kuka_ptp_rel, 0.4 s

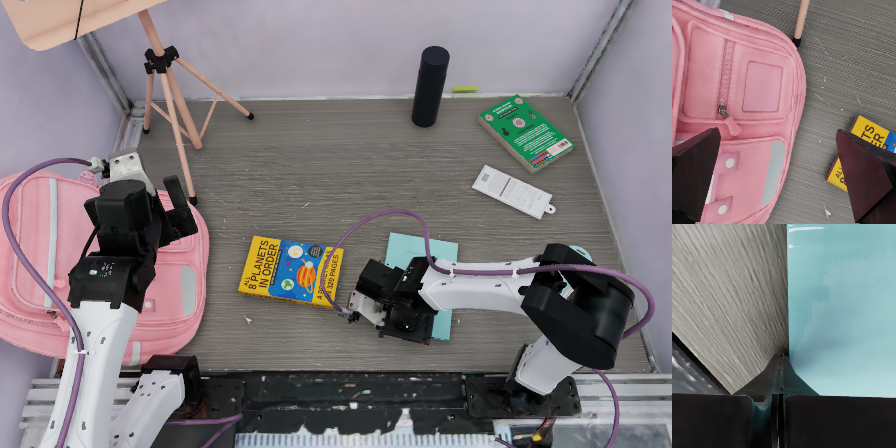R joints 59 92 44 -41 0 -18, 116 -128 13, 0 2 -100, 97 -23 0, 0. L joints -2 45 51 -39 -16 -12, 256 337 242, 81 25 -54, 31 -95 2, 86. Camera -170 11 967, 49 2 -87, 0 -100 -2

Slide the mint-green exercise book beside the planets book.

R: PTP_REL {A1 -8.96, A2 2.71, A3 3.25, A4 -0.66, A5 -0.78, A6 -13.12}
L: PTP_REL {A1 -3.05, A2 2.54, A3 -1.10, A4 -0.42, A5 0.79, A6 -0.94}
